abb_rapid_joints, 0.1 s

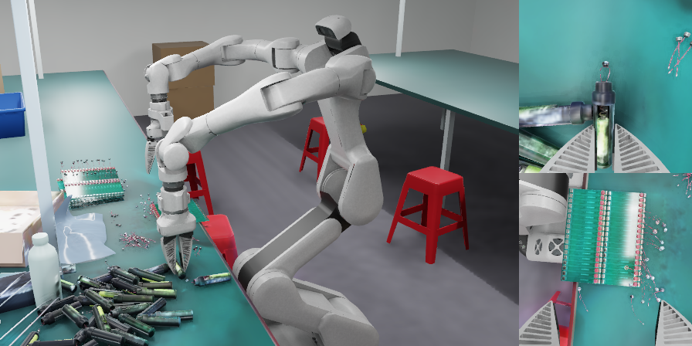R joints 17 -79 -95 -110 9 -25 78, 321 -329 130, -1 14 -99, 100 8 0, 119. L joints -25 34 121 -84 -40 46 -49, 402 195 23, -1 0 -100, -99 -12 1, 20. Base. Camera 692 1630 830, -33 -88 -34, -94 35 0
T_ROB_R: MoveAbsJ [17.0,-78.9,-94.6,-110.1,9.2,-25.0,78.2], vmax, fine, tool0;
T_ROB_R: g_MoveTo 119.1;
T_ROB_L: MoveAbsJ [-25.3,33.9,120.8,-83.9,-40.2,46.0,-49.4], vmax, fine, tool0;
T_ROB_L: g_MoveTo 20.2;
Set_base [0.0,0.0,0.0];

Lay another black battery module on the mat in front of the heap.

T_ROB_L: MoveAbsJ [-28.1,36.3,120.5,-89.0,-41.7,49.7,-48.7], vmax, fine, tool0;
T_ROB_L: g_MoveTo 14.8;
Set_base [-0.1,-0.1,0.0];
